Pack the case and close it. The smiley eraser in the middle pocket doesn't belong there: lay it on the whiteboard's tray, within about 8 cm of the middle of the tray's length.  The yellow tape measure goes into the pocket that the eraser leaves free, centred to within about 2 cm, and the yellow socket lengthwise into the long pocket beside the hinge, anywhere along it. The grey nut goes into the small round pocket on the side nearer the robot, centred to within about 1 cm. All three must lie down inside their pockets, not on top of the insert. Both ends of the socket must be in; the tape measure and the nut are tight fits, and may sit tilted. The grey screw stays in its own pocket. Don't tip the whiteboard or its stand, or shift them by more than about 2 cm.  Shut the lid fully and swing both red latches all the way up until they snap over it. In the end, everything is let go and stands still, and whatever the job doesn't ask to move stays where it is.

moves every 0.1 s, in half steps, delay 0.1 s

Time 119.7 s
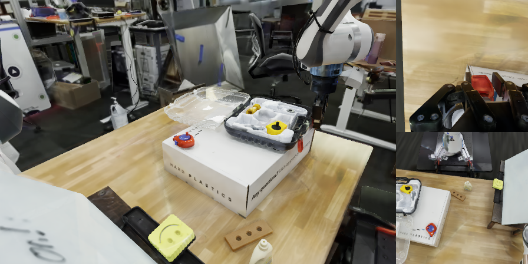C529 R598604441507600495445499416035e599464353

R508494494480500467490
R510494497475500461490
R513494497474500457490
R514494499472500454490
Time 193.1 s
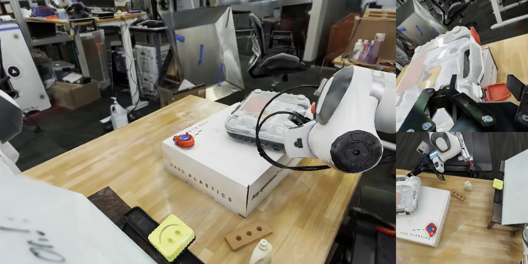C529 R576588411522538590581544461071e598453324

R493508498484506489494
R490510497485506491490
R492512496487506493495
R492514496489506496490
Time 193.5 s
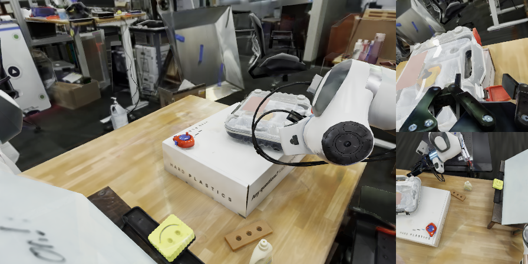C529 R575587412525539589583538460059e600453324

R494516495490506497495
R494516495493506500494
R496518495491506502500
R498520494491504502500
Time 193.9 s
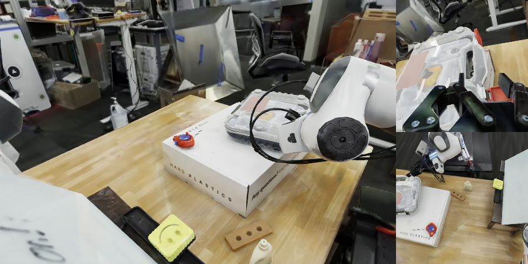C529 R575586412525540588584537459054e600453324

R498520494491504502500
R498520494493504500500
R498520494493504500500
R498520494493504500500
R498520494493504500500
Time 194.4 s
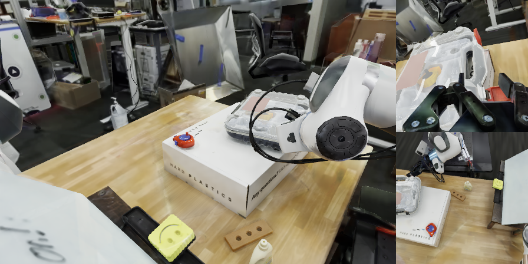C529 R575586412526540588583537459054e600453324

R498520494493504500500
R498520494493504500500
R498520494493502500500
R498520494493502500500
R498520494493502500500
R498520494493502500500
R498520494493502500500
R498520494493502500500
R498520494493502500500
R500508497497502500500
R502496499500500500500
R508494497502504503506
R512490493506506508506
R524496492512506519519
R534502489516506528514
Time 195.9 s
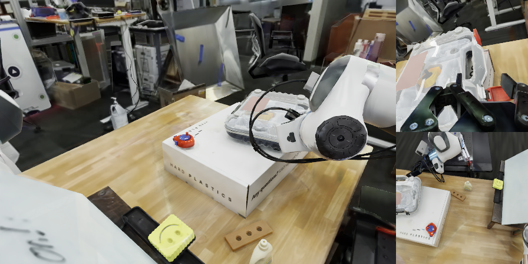C529 R576586412527540588582539458062e601453324

R540510490521504537523
R540514492525502542514
R534518494526502543510
R528520496527502545506
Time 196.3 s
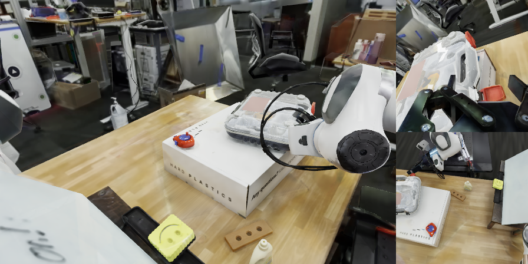C529 R581588409521536591573556461085e600453324

R516526501527500545500
R506528505527500545500
R495528506524498537500
R487528510522496531500
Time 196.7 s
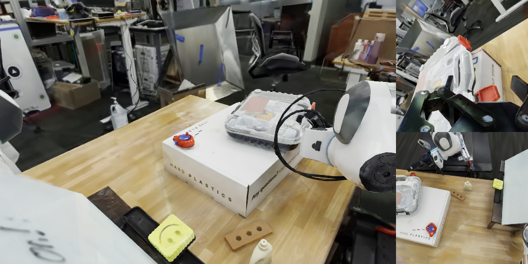C529 R584591409517530594558574466085e592455324

R477520515517496522500
R467514520514496515500
R464506522509496508500
R466500521507496502500
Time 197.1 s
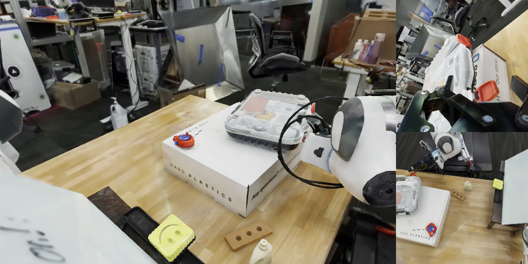C529 R581593410514526595552580470085e584458324

R473494518503498498500
R477490513501498494500
R482492509496498488500
R486494508492500483500
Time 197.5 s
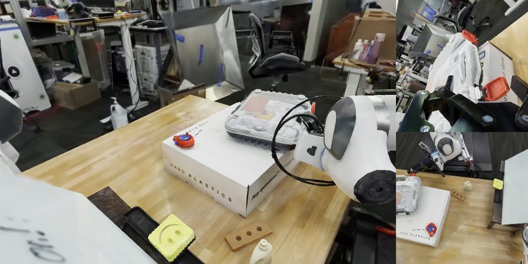C529 R579591412513525596555579472085e583459324

R489498506488502481500
R492502506487504483500
R494508505490504490500
R494514505494504495500
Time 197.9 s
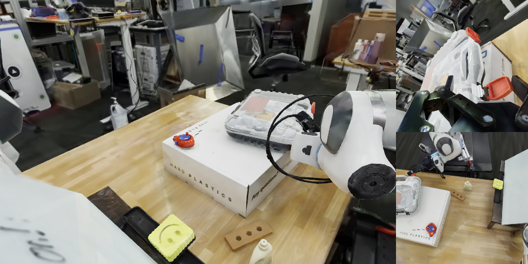C529 R577591412514528595562572470085e585458324

R496514505496504498500
R496512505
R496512505
R499510506
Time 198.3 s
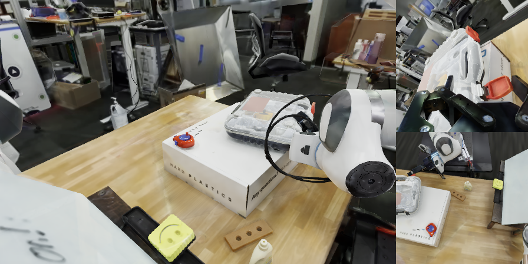C529 R577592412514528595563572469085e585458324

R499510506
R499510506
R499510506
R499508506
R500506503
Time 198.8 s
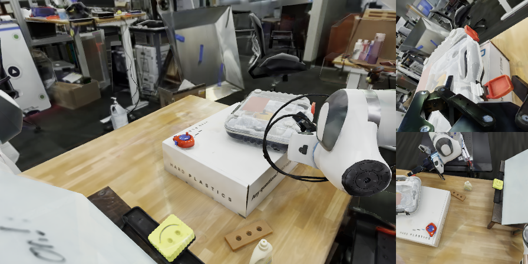C529 R577592413516529594562571467085e584458324

R500504500
R500504500
R499504498
R499504498
R500508497498498501500
R502512496497498502500
R501514494494498502500
R501518494494498502500
R500516493492498499495
R500514493490498497495
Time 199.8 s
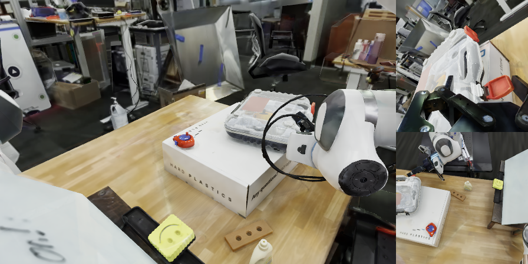C529 R577592413516529594562571467085e584459324

R498510491488498491491
R496508488486496488495
R492504486483496485491
R489500486482496483495
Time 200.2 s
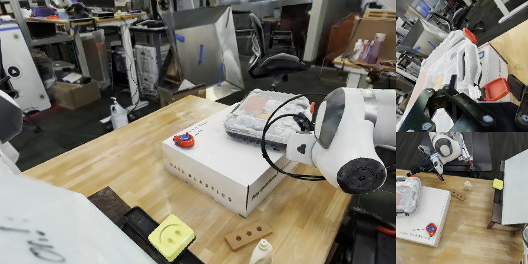C529 R578592413518530594565568466075e585458324

R486498485482496483490
R485498487482496483495
R483496488483496485489
R481494489485496487494
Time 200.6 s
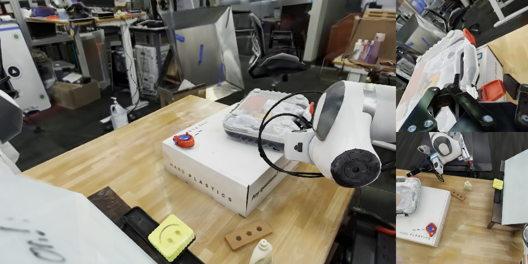C529 R578591412522533592571559462065e588457325

R483492491486496488490
R486484495490496490495
R491482495492498493491
R494482495494498495495
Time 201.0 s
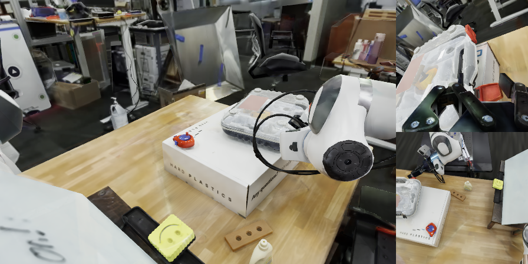C529 R575592412523537590575552460054e590456324

R496486495
R499488496
R501488494
R501488494
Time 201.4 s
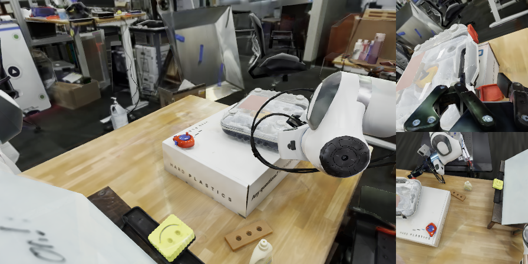C529 R575591412523537590577550460051e592455324

R501490494
R502492493
R504496492
R505500491
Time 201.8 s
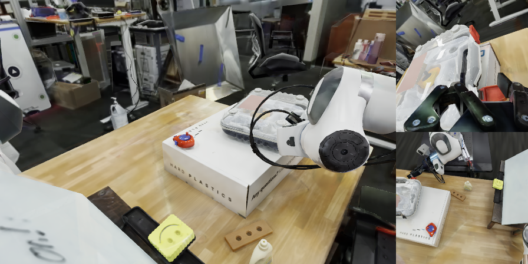C529 R574589412523538589576551459051e594455324

R505502494
R502502496
hold
hold
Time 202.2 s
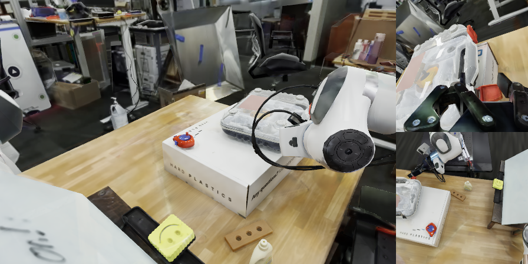C529 R575590411523539589576550459051e596454324

hold
R501498504
R501498504
R507476500499504506500
R512452496496508511500
R512446493489518521500
R515448486480524530500
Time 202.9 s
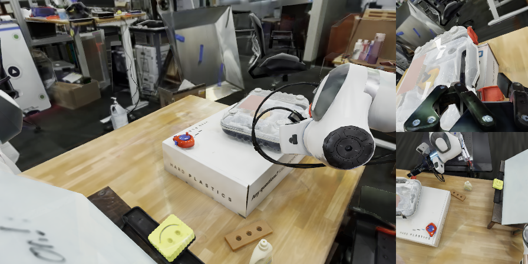C529 R575587411524540588573553456051e602453324

R513462485475528537500
R512478486472530542500
R507490487470530543500
R504496489470530543500
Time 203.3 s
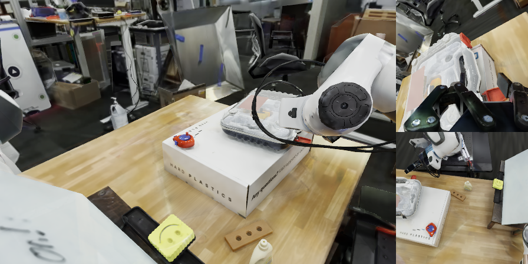C529 R577583410528554579555559441051e618451324

R501496492470528543500
R498494497470528543500
R496492501472530542500
R494490502472530542500
